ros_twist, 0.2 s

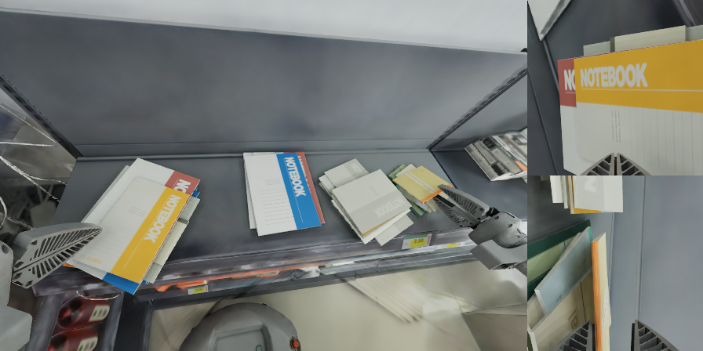R 527 -595 62, 94 21 -26, 26 6 96, 27. L 490 257 141, 63 -33 -71, -61 36 -71, 0. Base. Camera 344 27 531, 51 -19 -84, -16 -98 13

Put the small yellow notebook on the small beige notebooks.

right_twist: {linear: {x: 0.001, y: 0.002, z: 0.003}, angular: {x: 0.00, y: 0.00, z: 0.00}}
right_gripper: {position: 0.028}
left_twist: {linear: {x: 0.000, y: 0.000, z: 0.000}, angular: {x: 0.00, y: 0.00, z: 0.00}}
left_gripper: {position: 0.000}
cmd_vel: {linear: {x: 0.000, y: 0.000}, angular: {z: 0.00}}
